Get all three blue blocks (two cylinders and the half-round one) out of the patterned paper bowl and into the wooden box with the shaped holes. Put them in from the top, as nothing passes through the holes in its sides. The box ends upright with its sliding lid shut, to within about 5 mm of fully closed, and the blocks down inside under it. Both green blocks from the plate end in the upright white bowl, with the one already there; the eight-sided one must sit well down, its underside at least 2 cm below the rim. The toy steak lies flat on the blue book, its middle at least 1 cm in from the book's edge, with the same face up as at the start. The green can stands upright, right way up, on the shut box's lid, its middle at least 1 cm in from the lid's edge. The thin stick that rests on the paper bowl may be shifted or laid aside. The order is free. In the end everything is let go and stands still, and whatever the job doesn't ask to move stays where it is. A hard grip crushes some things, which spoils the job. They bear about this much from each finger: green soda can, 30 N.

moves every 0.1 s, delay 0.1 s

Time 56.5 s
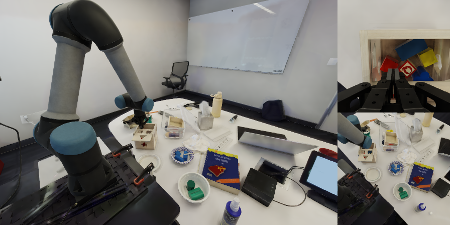C527 R446633449500600500600500491001

R499500475
R500500475
R500500478
R500500482
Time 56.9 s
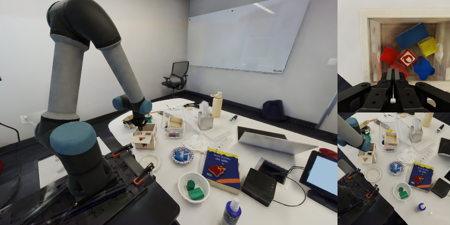C527 R446633443500600500600500491001

R501500487
R501500491
R501494496
R501488500
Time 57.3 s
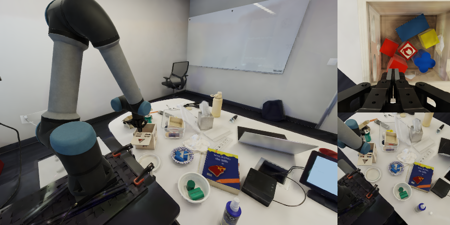C527 R445633440500600500600500491001

R502489501
R501485501
R502482501
R501485501
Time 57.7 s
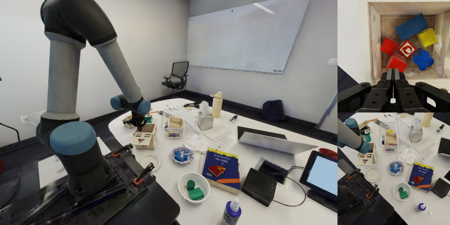C527 R445630440500600500600500491001

R501483501500500500540
R501481501500500500540
R501479501500500500540
R501477501500500500540
